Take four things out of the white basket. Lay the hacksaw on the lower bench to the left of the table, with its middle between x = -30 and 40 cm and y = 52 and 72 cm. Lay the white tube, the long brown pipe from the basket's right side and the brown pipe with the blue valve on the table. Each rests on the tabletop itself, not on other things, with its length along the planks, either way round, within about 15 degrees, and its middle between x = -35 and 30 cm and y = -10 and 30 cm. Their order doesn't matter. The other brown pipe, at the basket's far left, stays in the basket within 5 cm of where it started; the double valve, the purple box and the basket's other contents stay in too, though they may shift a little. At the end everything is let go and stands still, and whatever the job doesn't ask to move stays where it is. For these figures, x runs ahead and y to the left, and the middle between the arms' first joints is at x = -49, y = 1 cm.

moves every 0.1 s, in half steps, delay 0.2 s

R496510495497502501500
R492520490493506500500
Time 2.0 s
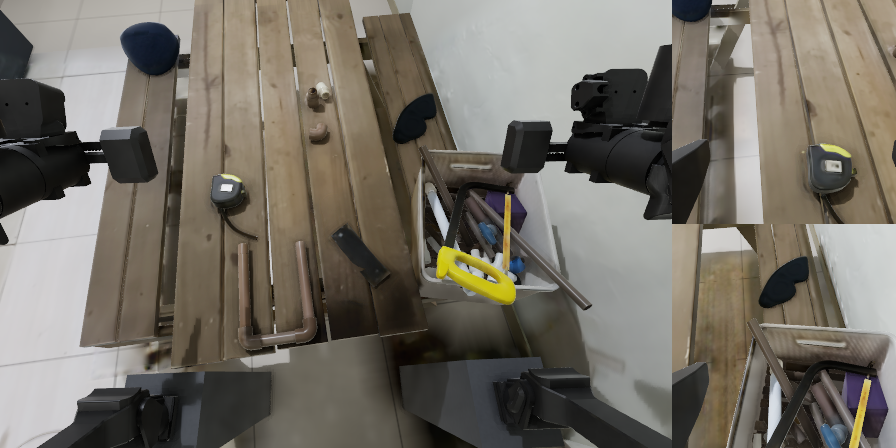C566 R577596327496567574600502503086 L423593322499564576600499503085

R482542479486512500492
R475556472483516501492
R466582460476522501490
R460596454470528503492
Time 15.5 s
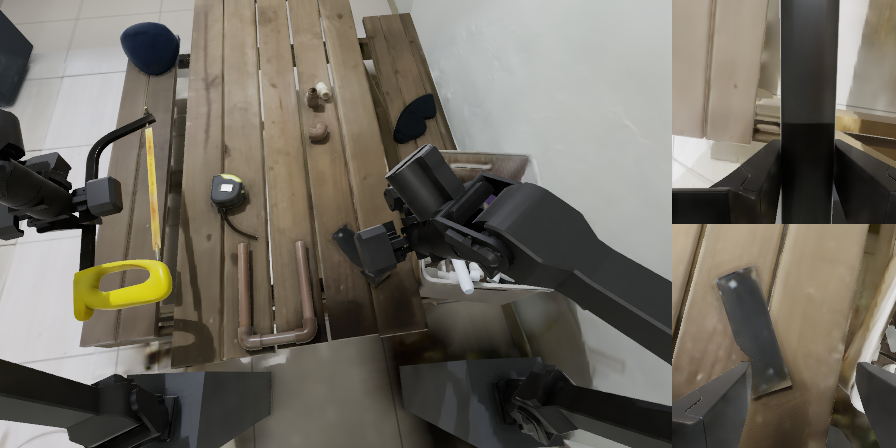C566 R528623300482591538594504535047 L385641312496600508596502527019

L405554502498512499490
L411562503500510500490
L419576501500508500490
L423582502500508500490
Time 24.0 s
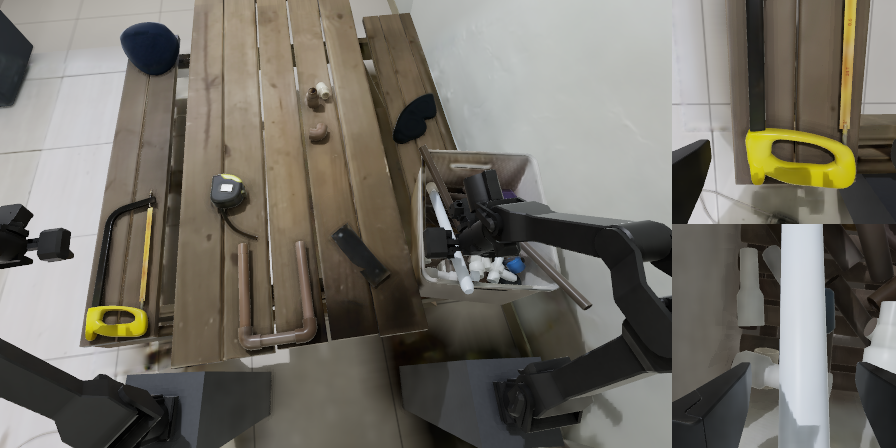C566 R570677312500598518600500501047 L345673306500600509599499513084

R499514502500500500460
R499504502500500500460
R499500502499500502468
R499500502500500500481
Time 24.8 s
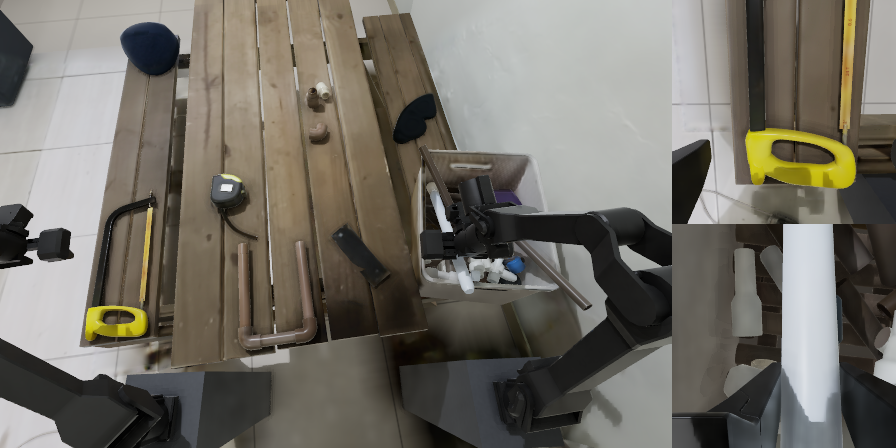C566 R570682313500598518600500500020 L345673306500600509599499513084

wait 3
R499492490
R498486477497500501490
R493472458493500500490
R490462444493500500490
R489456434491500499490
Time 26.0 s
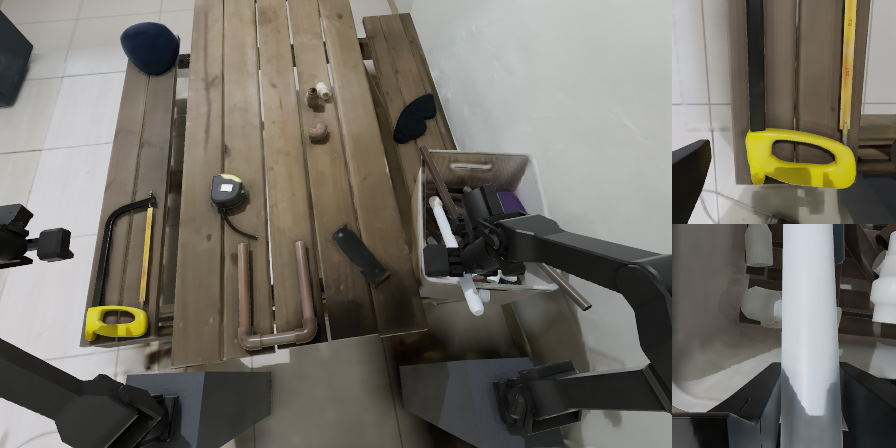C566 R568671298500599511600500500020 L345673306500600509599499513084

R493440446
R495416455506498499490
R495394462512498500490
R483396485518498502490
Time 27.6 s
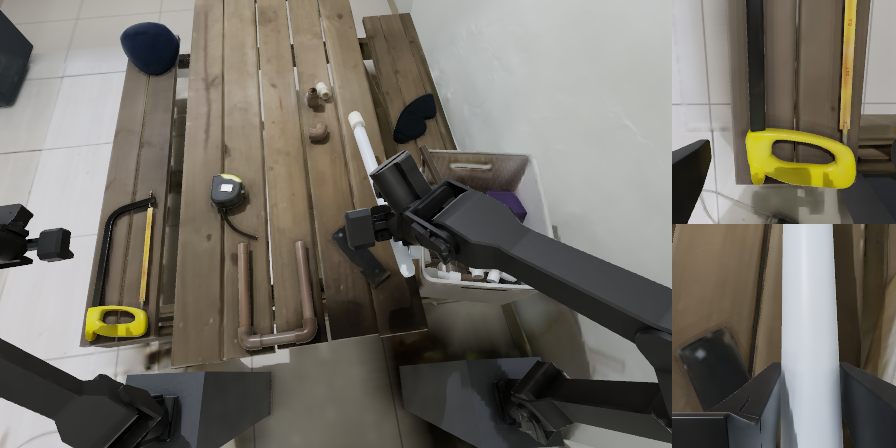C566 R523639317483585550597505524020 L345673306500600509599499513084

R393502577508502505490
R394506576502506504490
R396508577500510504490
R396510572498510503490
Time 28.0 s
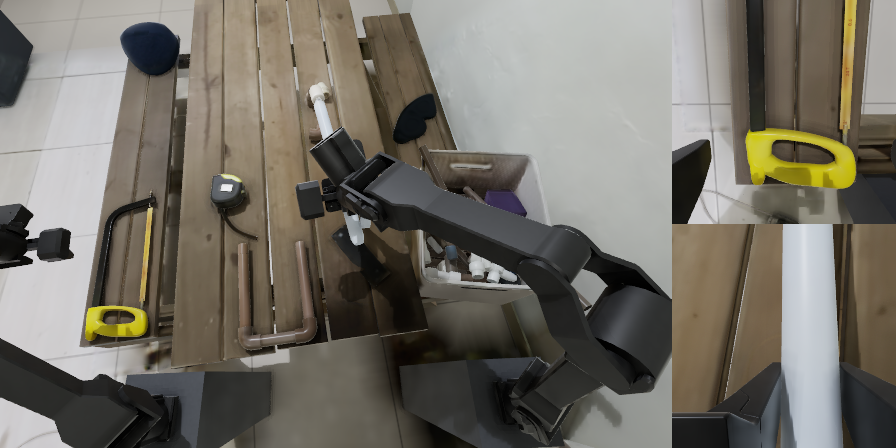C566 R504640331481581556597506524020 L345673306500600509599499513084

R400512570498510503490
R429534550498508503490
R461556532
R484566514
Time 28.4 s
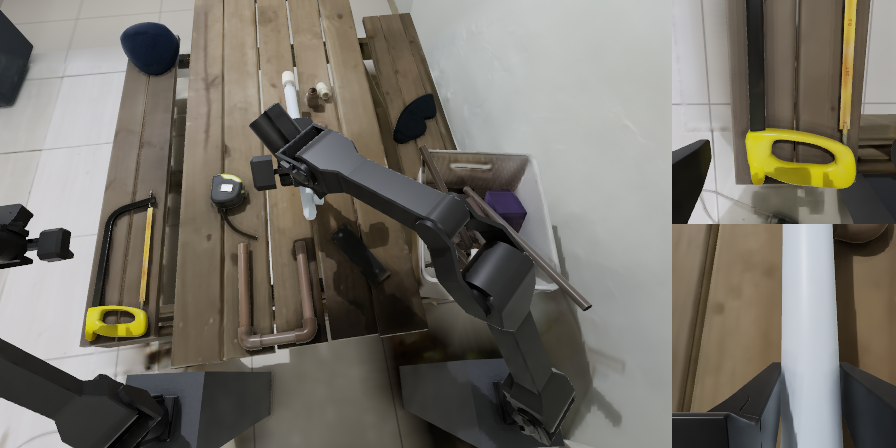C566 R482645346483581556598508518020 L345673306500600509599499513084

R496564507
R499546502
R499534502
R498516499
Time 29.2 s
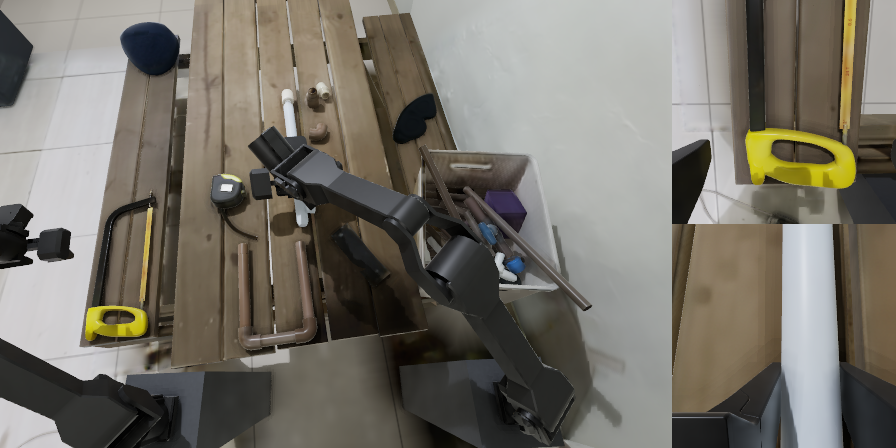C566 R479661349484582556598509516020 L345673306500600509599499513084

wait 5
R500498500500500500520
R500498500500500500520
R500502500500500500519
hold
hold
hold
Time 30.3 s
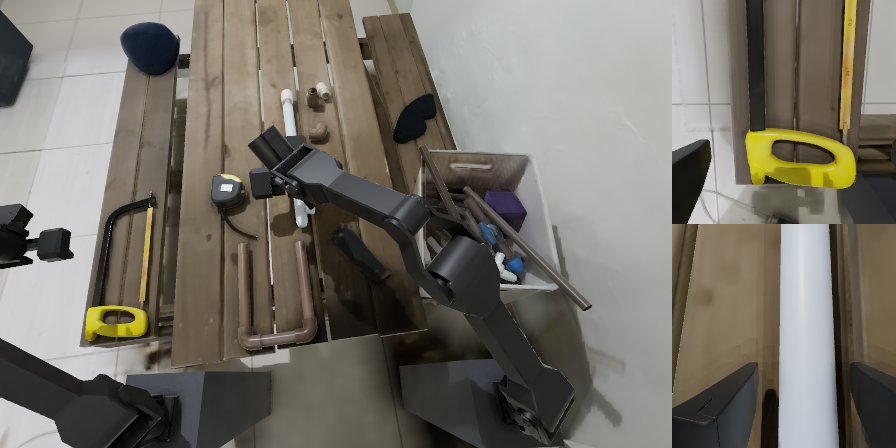C566 R479660349484581556598509516040 L345673306500600509599499513084

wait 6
R500488496
R503476492
R507452485
R507434481
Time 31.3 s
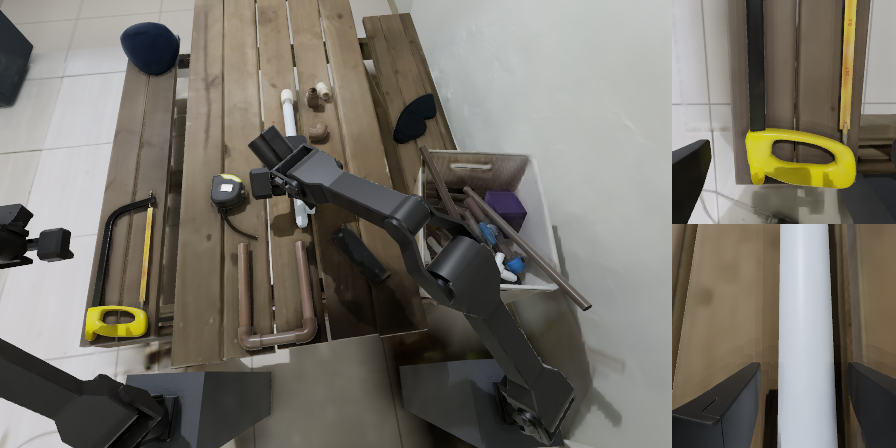C566 R479659349484581556598509516038 L345673306500600509599499513084

R529428476499498497500
R550430472497498493500
R585454470493496489500
R611476473490494482500
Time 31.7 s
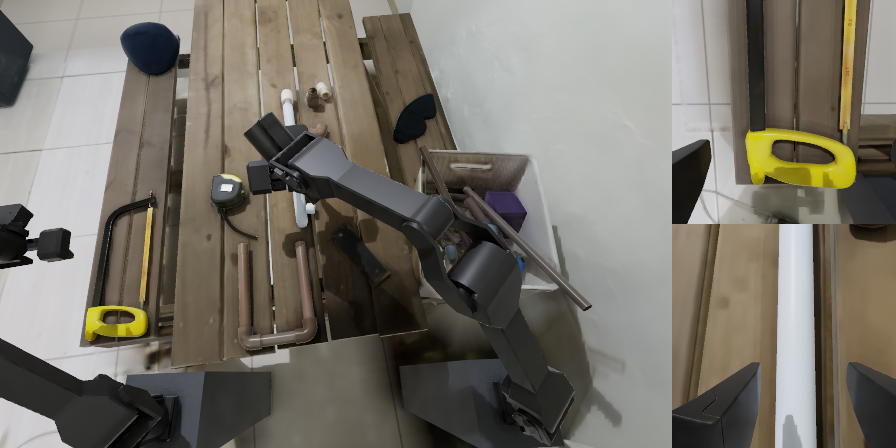C566 R482647345484582555598508517038 L345673306500600509599499513084

R623490473488494481500
R626494472488494481500
R626492472488492481500
R626492472488492481500
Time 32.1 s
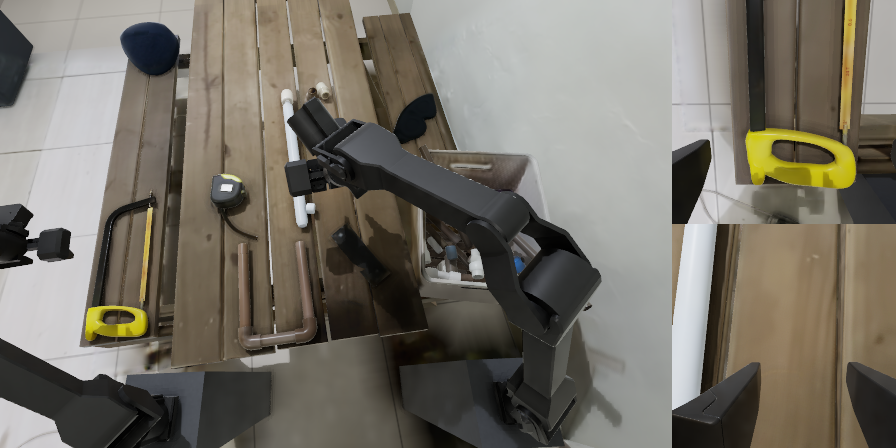C566 R504641339492587549598498520038 L345673306500600509599499513084

R624496471488492481500
R624498471488494481500
R622506470488494481500
R622508470490494482500
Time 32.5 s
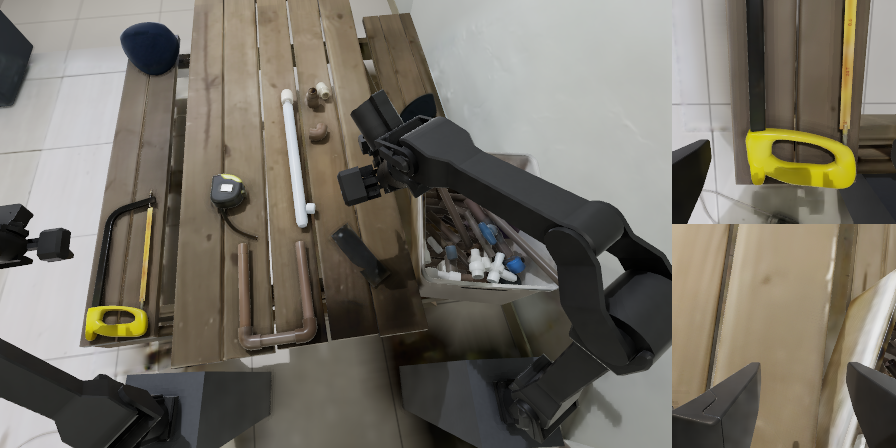C566 R529639334501591541596488526038 L345673306500600509599499513084

R623516468490492482500
R622518467490492482500
R620524466489494484500
R617528467489494484500
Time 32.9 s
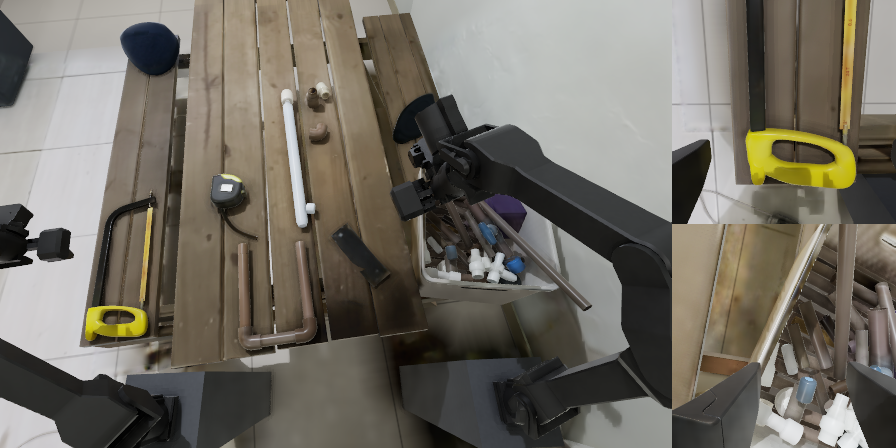C566 R551640328509593535593479531038 L345673306500600509599499513084

R619532468490494482500
R618534465490492482500
R613540469490494482500
R608544473491494485500
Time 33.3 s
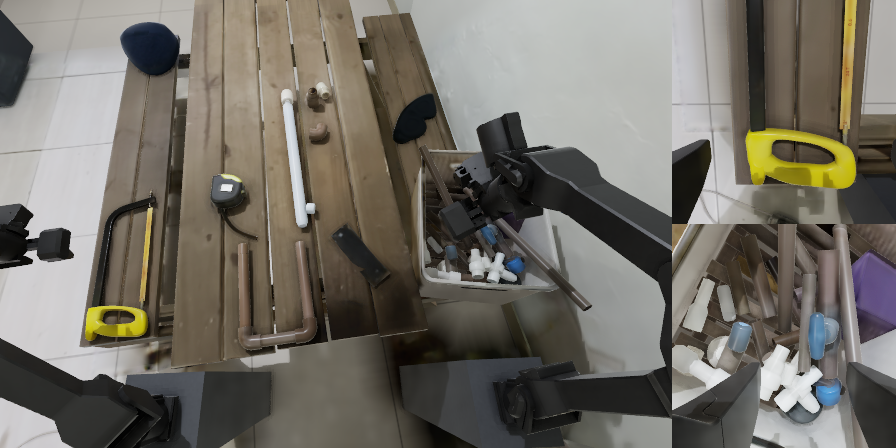C566 R574645321518594528588472538038 L345673306500600509599499513084

R593558487493496489500
R577570498494496491500
R551574508496498495500
R535568515
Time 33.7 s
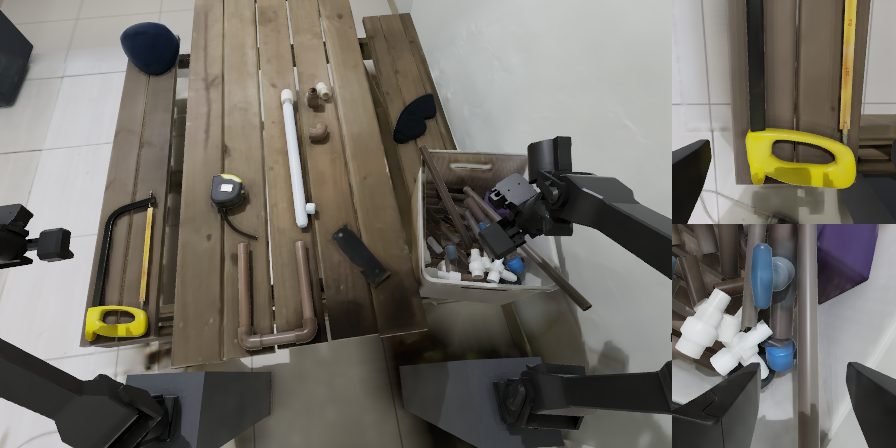C566 R598656316527594523583466544039 L345673306500600509599499513084

R519552514
R513534510
R506516506
R502506501
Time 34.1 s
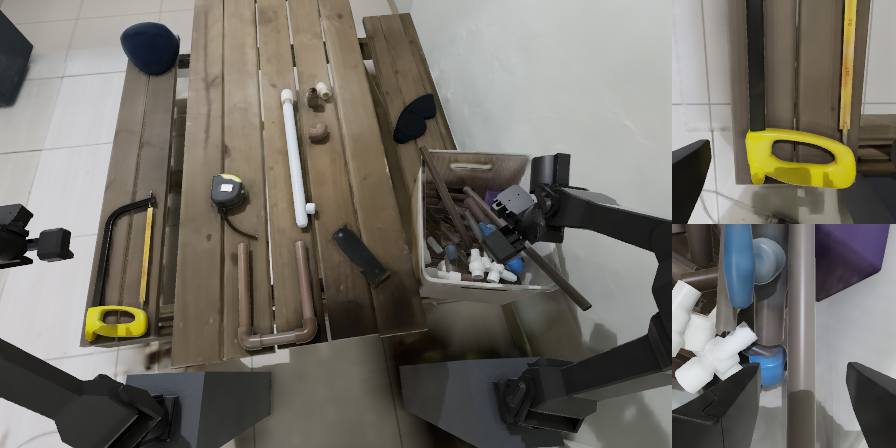C566 R604668318528594522583465544039 L345673306500600509599499513084

hold
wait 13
R505508503
R508516505
R514534511503500499500
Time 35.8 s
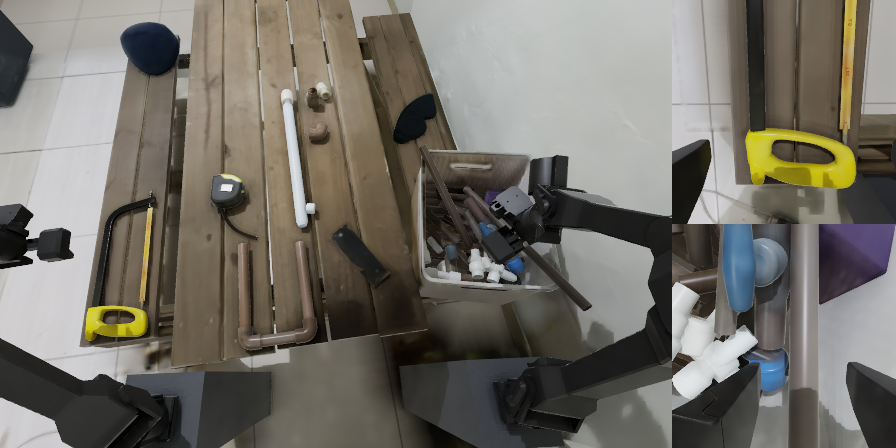C566 R605670319527594522583465544039 L345673306500600509599499513084

R518548516
R518556513502502501500
R517552515
R512538515
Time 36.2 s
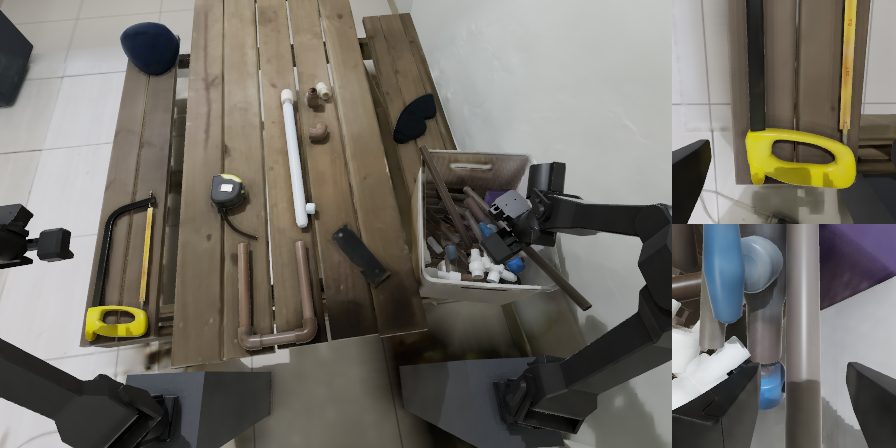C566 R607677321528593523583465544039 L345673306500600509599499513084

R510526511
R504512505500500500462
R501504503500500500462
R499500502500500500476
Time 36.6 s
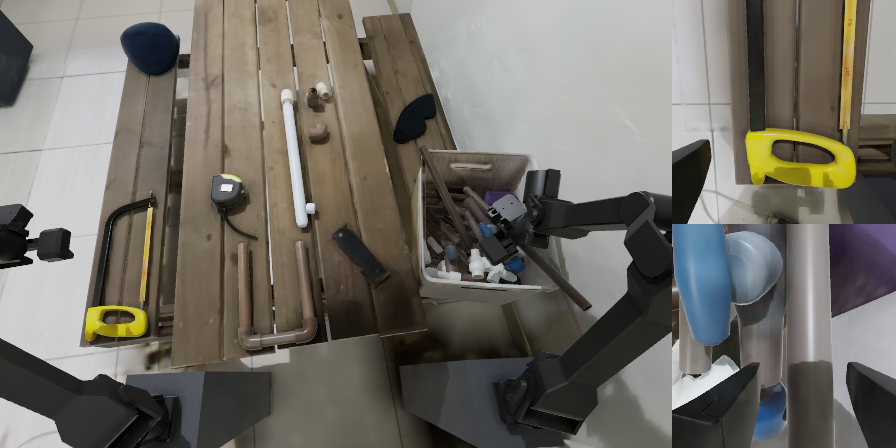C566 R610685322527593523583465543031 L345673306500600509599499513084

R499500502500498500485
R500500500500500500485
R499500502502500501485
hold
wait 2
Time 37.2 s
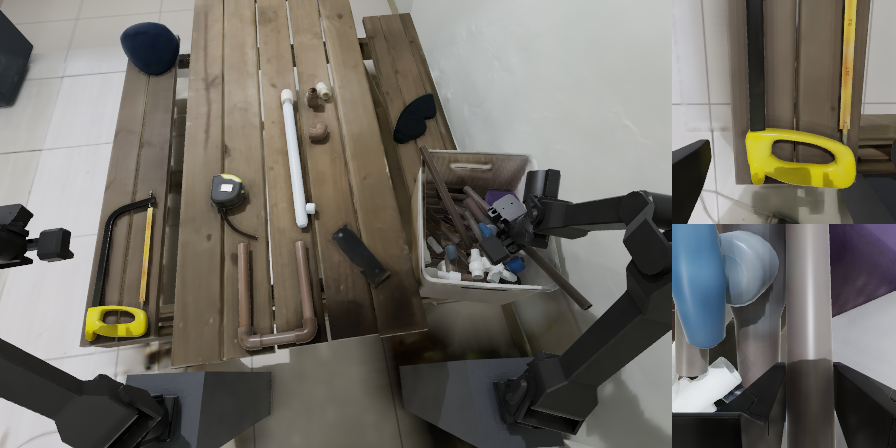C566 R610685323528593523583465543016 L345673306500600509599499513084

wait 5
R499490497
R502476497
R503452492
R502432489
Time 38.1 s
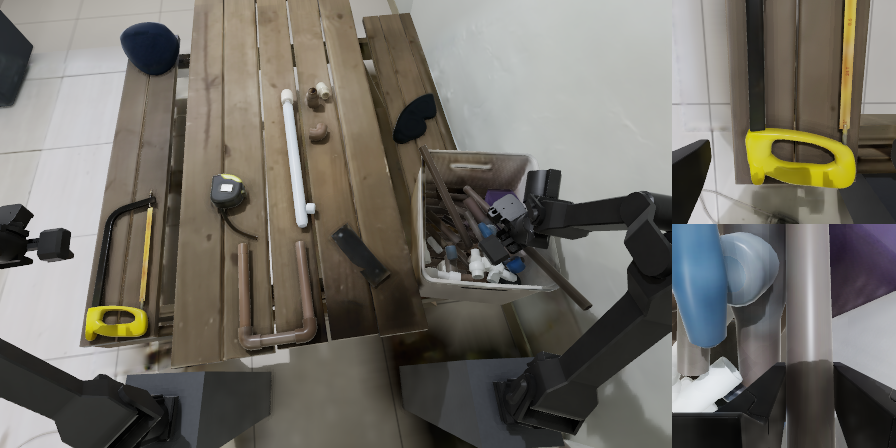C566 R610684322527593523583465543016 L345673306500600509599499513084

R495418490505502503490
R489416488507504507490
R470404488515508514490
R455394486521512520490
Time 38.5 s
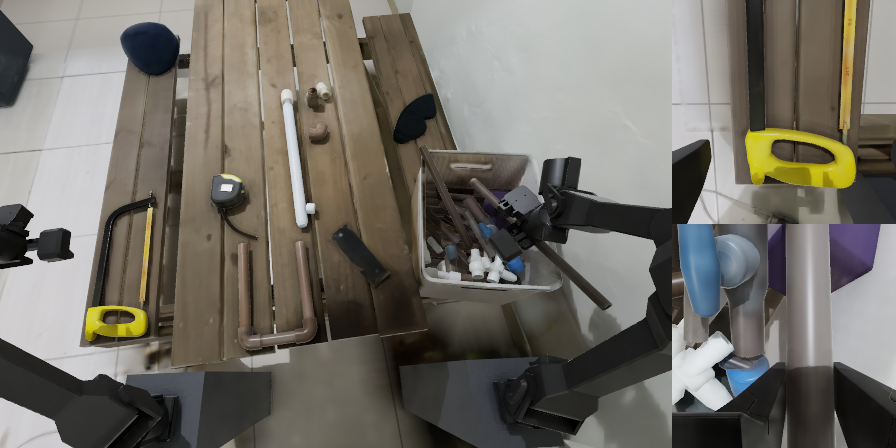C566 R609670321526593524584466542016 L345673306500600509599499513084

R442394487526512523490
R433400491525512525490
R417422493518510523490
R408438497515510521490
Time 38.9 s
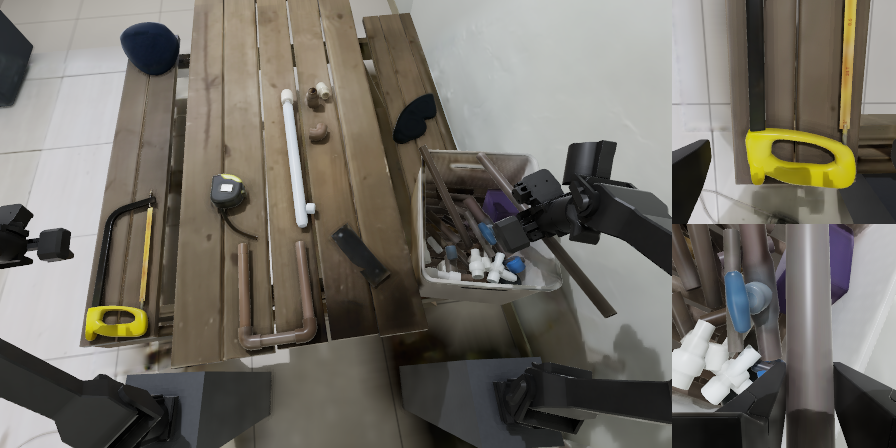C566 R600650318516592536591472531016 L345673306500600509599499513084

R393464502511506516490
R383480503506506513490
R376492506503504511490
R373496508500504512490
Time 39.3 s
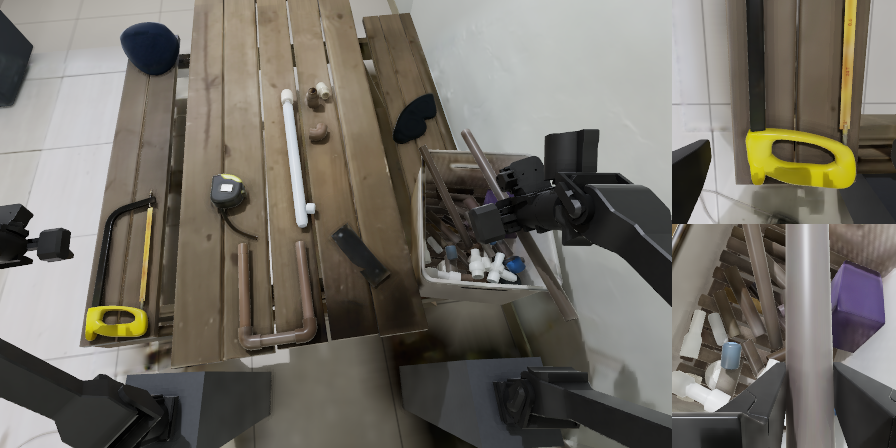C566 R584640318507590544595481523016 L345673306500600509599499513084

R373500511501504510490
R372500510503502511490
R371502507502502513490
R373500508502504513490
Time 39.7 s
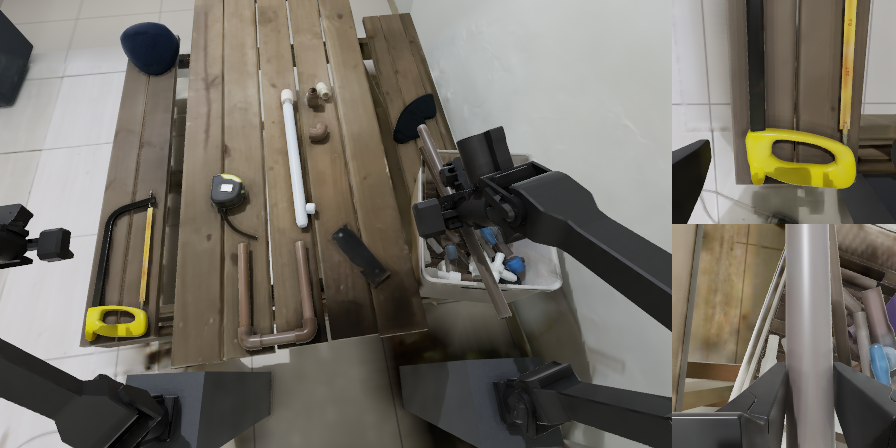C566 R555639320502590544597488521016 L345673306500600509599499513084

R372498510501504510490
R370500509501502510490
R370500509500502512490
R373500508500504512490
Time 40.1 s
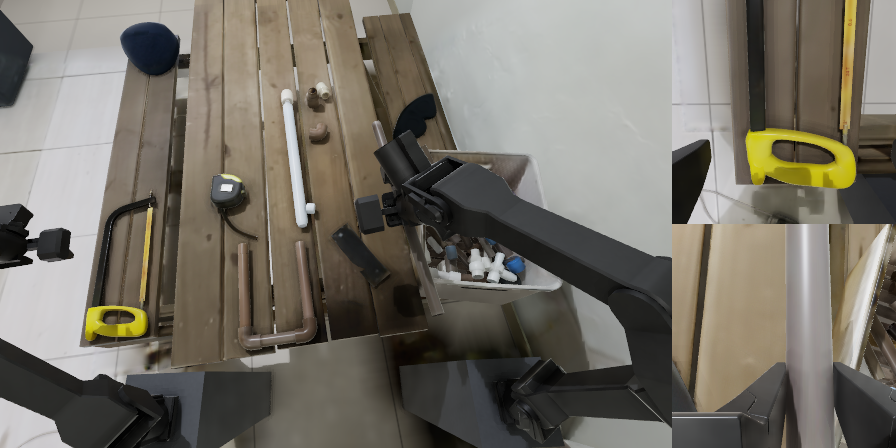C566 R529640321496589545598494519016 L345673306500600509599499513084

R372500510503504511490
R371500507503502511490
R372500510503504511490
R372498510500502512490
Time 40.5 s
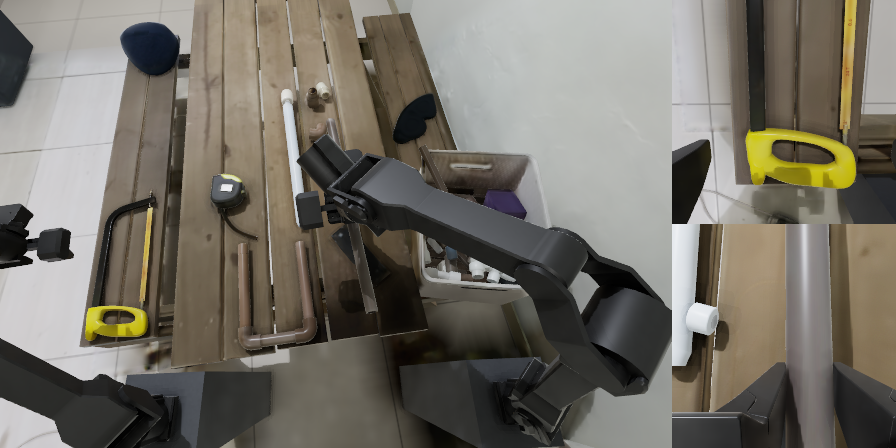C566 R504641323491588546599501517016 L345673306500600509599499513084

R389512509501502510490
R407528506500502507490
R430552506
R448566508
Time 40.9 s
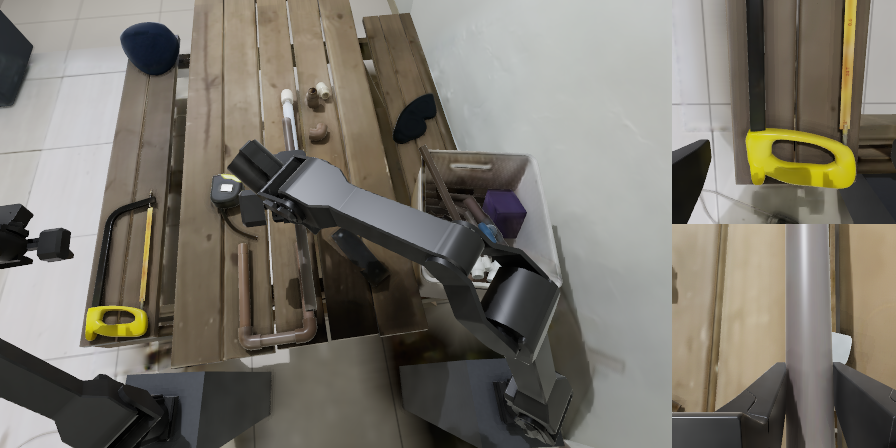C566 R480644324486587547598508516016 L345673306500600509599499513084

R471562505
R481552504
R492538502
R497530501
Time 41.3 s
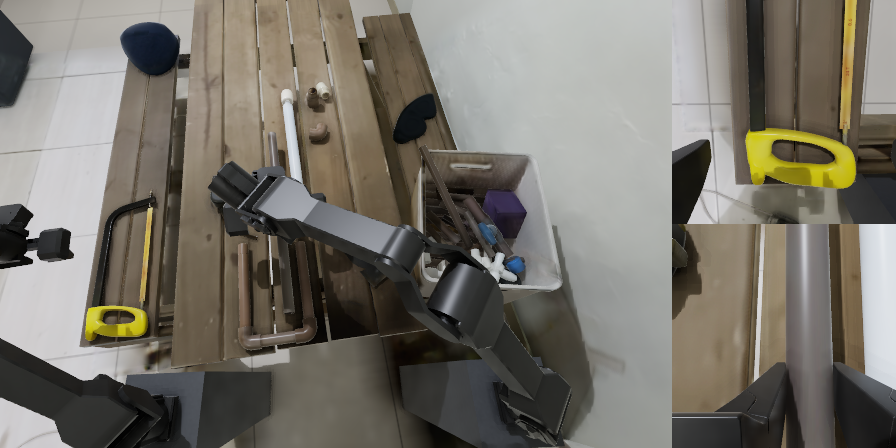C566 R471656325486587547599508515016 L345673306500600509599499513084

R502516501
R501504503
hold
hold
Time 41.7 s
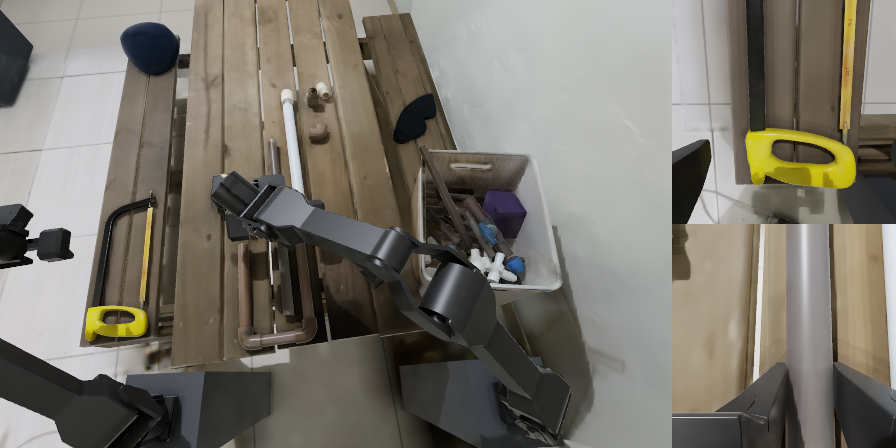C566 R470662325486587547599508515016 L345673306500600509599499513084

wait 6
R498502499500500500518
R498500499500500500518
R500500500500500500517
hold
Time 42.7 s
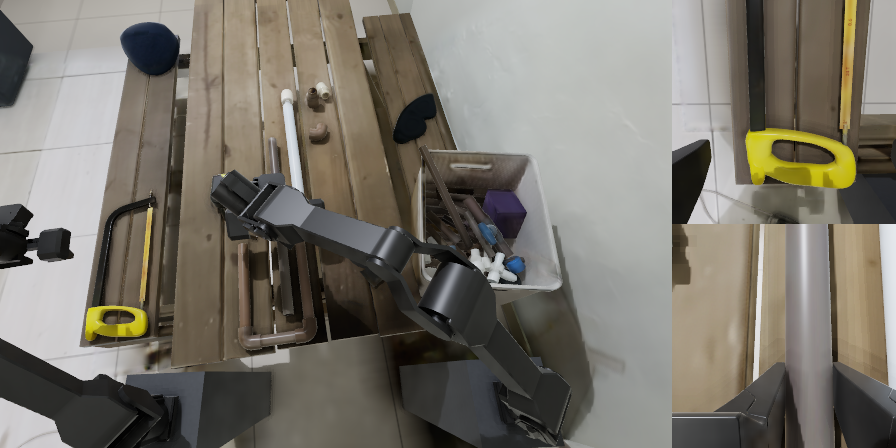C566 R470661325486587547599508515026 L345673306500600509599499513084

hold
hold
hold
hold
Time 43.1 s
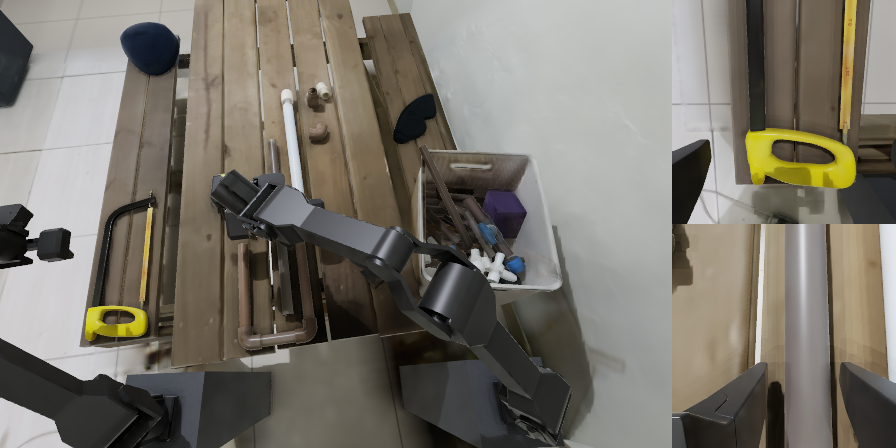C566 R470661325486587547599508515032 L345673306500600509599499513084

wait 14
R502488497
R501476494
R505452489
R505432484
R530424486499508502500
R554426489494514501500
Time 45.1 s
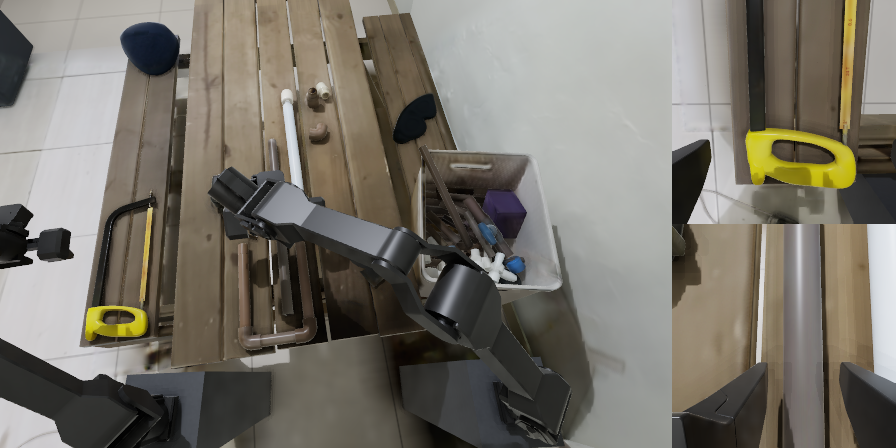C566 R471655323486587547599508515032 L345673306500600509599499513084

R588452498489522503500
R613474507485530505500
R627490511482534506500
R629490512483534504500
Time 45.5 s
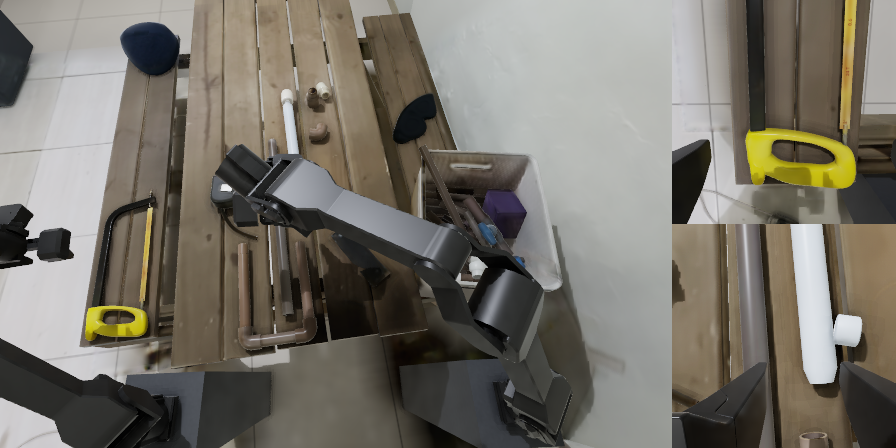C566 R483642322490589544599510503032 L345673306500600509599499513084

R630490510483534504500
R627490508483534504500
R627494508484534507500
R627498508485534505500
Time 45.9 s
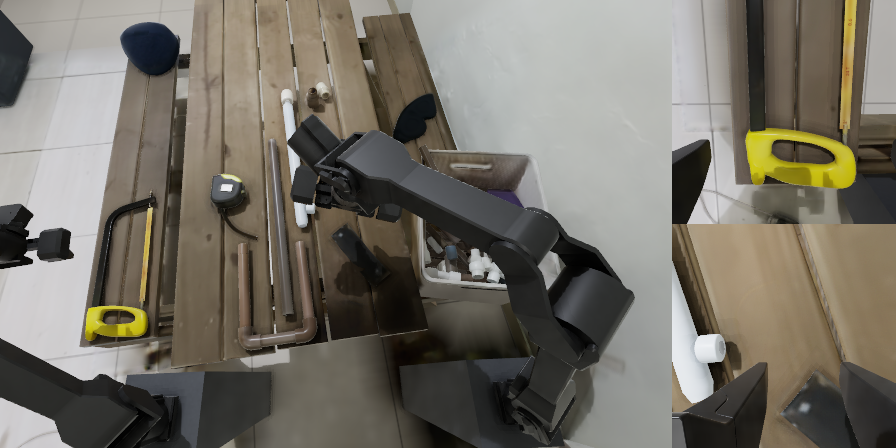C566 R506640324496593537598511481032 L345673306500600509599499513084

R627504508485534505500
R626510505483534504500
R623516506482532506513
R623520506482532506513
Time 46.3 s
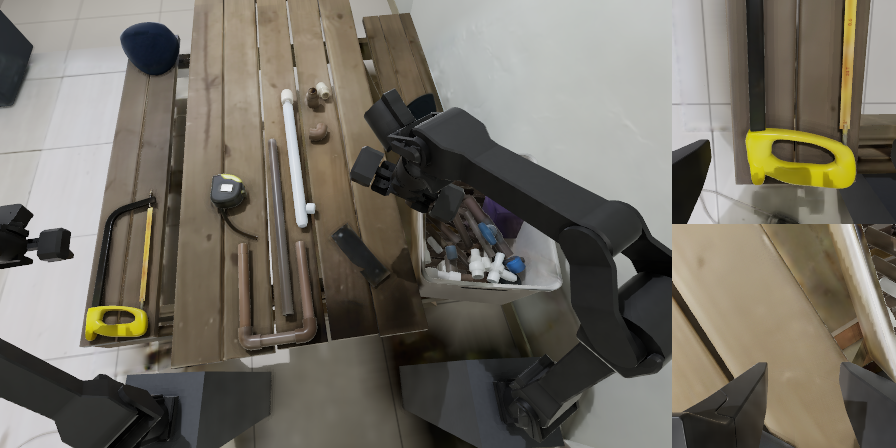C566 R534639326501597525588511454032 L345673306500600509599499513084

R623526503485532505516
R624530502485532505509
R621536502485532505517
R621540502485532505510
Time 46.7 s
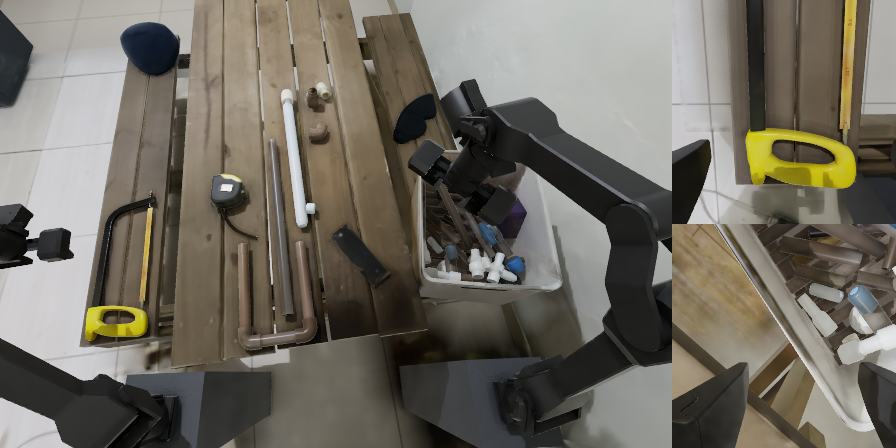C566 R556643327502599515576508436049 L345673306500600509599499513084

R617544502486530503517
R612546501486528503510
R591560502489524503511
R567576502491518504500
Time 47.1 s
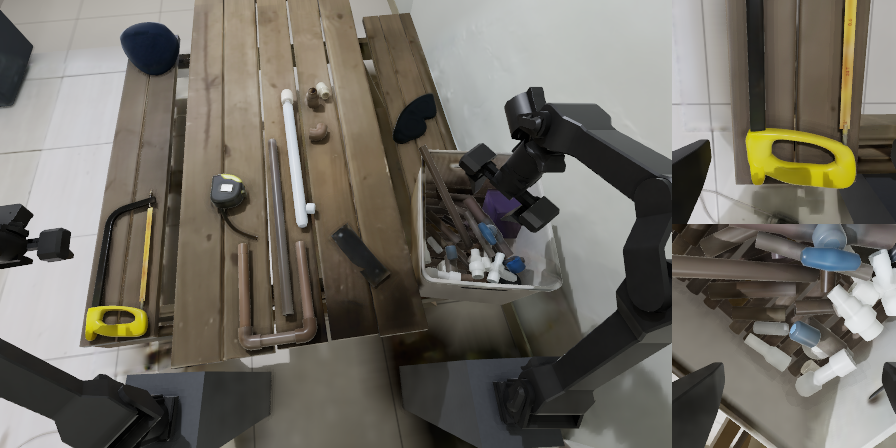C566 R583652327501600503558501418075 L345673306500600509599499513084

R537578502494510501500
R519574500
R504556500
R502538501
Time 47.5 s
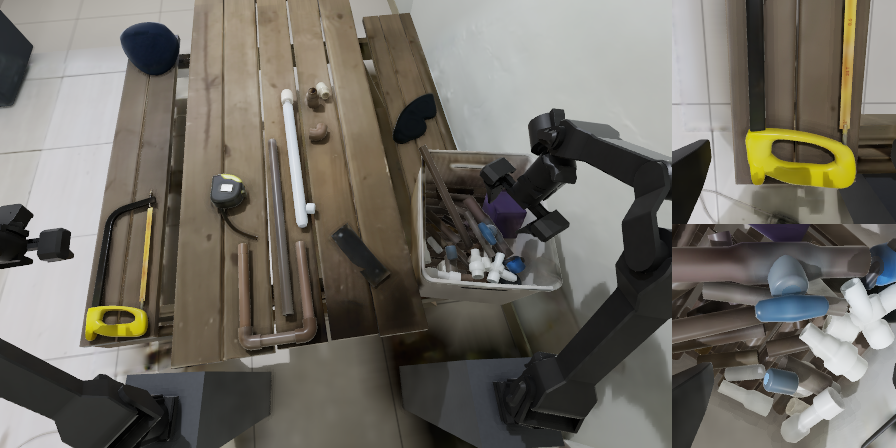C566 R594666327499600497549498413082 L345673306500600509599499513084

R501516503
R500506500
hold
hold
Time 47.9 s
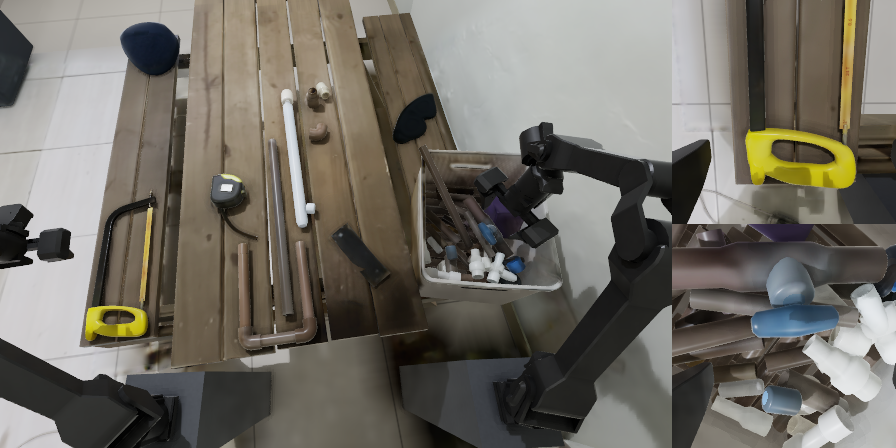C566 R594673327499600497549498413082 L345673306500600509599499513084

R503510502
R503520502500498500500
R502542504500494500500
R504558505500492500500
R504564505
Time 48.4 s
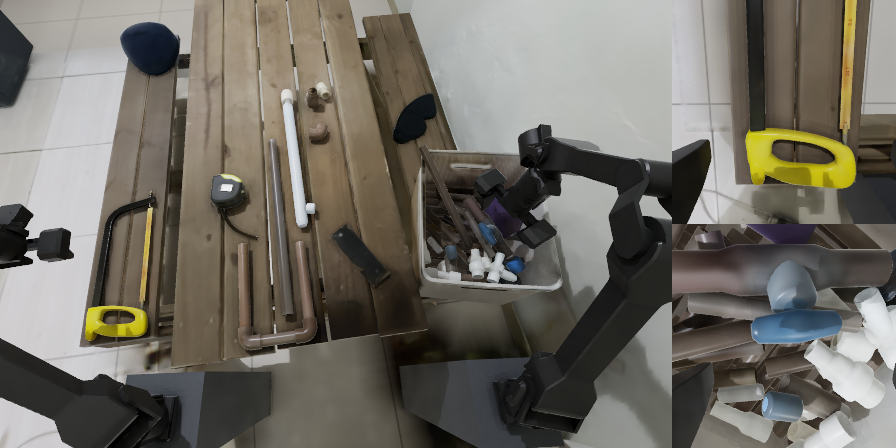C566 R595676327499600497549498413082 L345673306500600509599499513084

R504558505
R502544501
R500532500
R500516500500498500460
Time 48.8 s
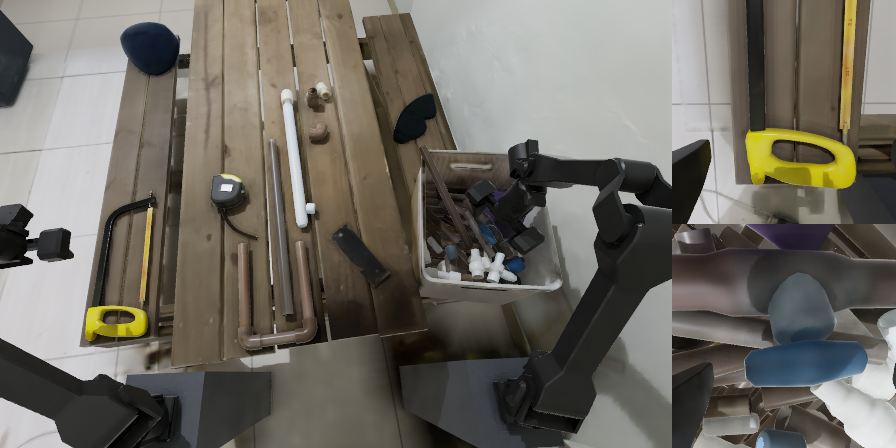C566 R595686328499600497552498415082 L345673306500600509599499513084

R498506499500498500460
R501500498500500500460
R500500500500500500460
R500500500500500500460
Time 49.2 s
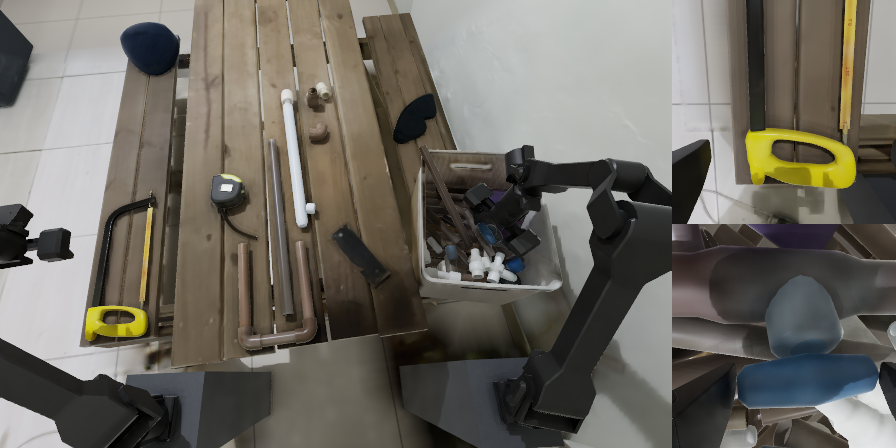C566 R595690328499600497553498415060 L345673306500600509599499513084

R500500500500500500460
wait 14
R499488502
R500476504
R496452510
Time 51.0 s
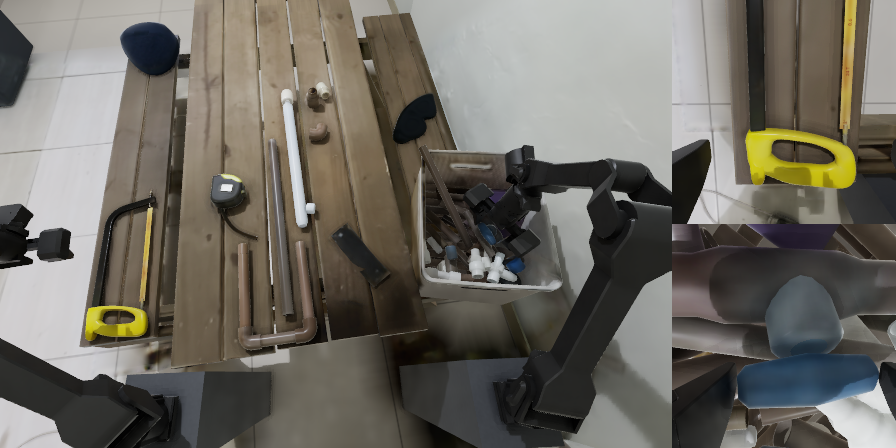C566 R595690328499600497553498415060 L345673306500600509599499513084

R495436508
R491416506
R490404505
R485386505
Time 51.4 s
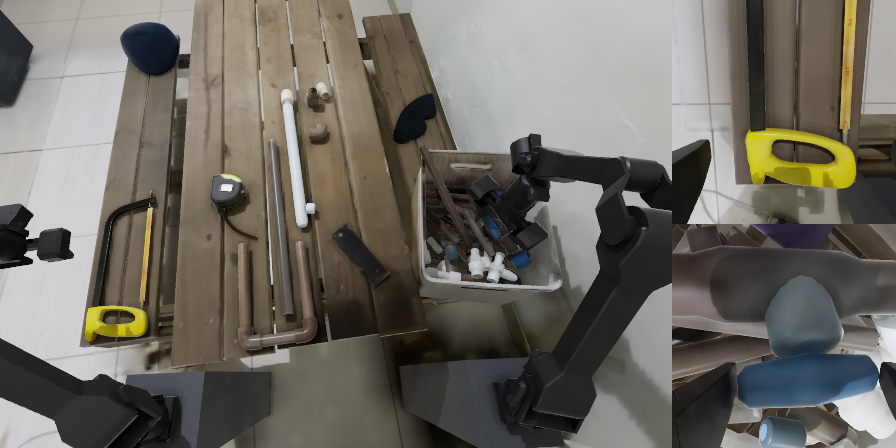C566 R595681329499600497553497415060 L345673306500600509599499513084

R483376504
R478384505503490499490
R474398505503482499490
R461430509506460499490
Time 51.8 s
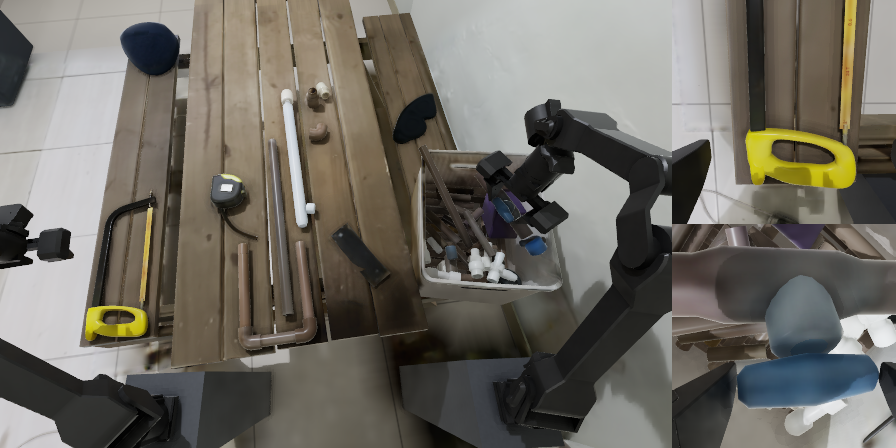C566 R592659330499600497553497415060 L345673306500600509599499513084

R451454510508442498490
R442476513511428497490
R439484514511424497490
R438488516511422497490
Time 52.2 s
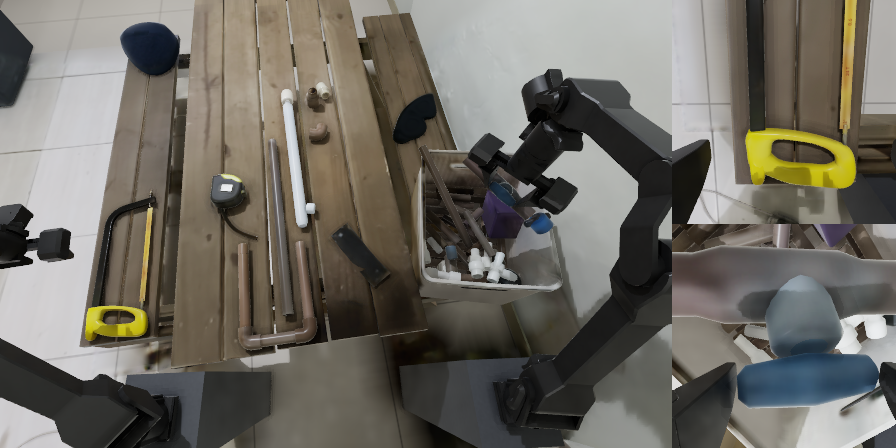C566 R584646331500600500576500435060 L345673306500600509599499513084

R439490514509420496490
R437488515511420497490
R437488515513420498490
R435490518514422500490
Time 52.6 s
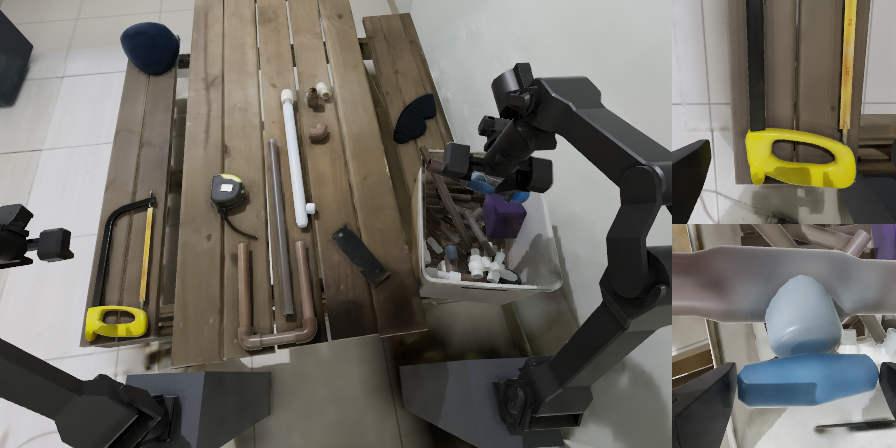C566 R572644334499600506599502484060 L345673306500600509599499513084

R433492520515422498490
R429496519517420499490
R426496520516420501490
R425498522518422502490
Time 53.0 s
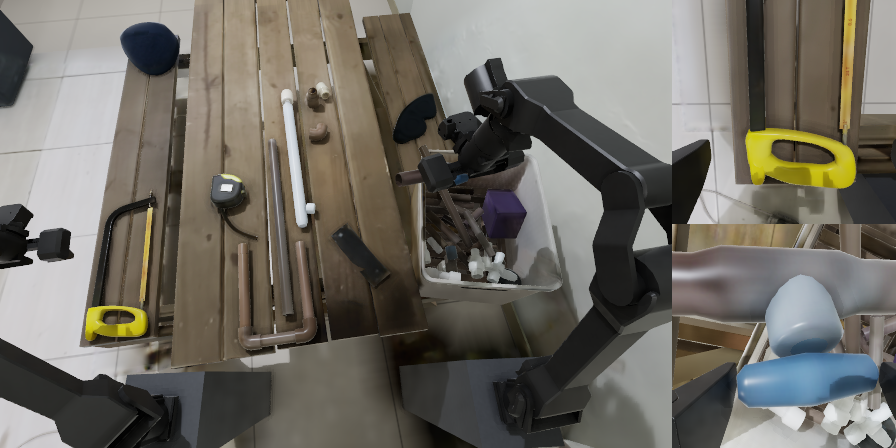C566 R560643338493599513592502538060 L345673306500600509599499513084

R425498522520422503490
R421500524521422504490
R420500523520422505490
R418502522520422505490
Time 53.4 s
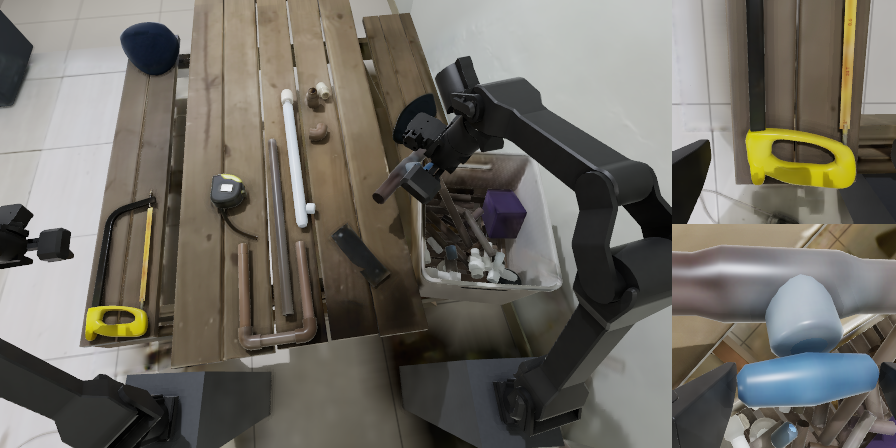C566 R545644342481597517559497581060 L345673306500600509599499513084

R420500523520424505490
R434508523518436504490
R445516520514446504490
R466538517506464501490
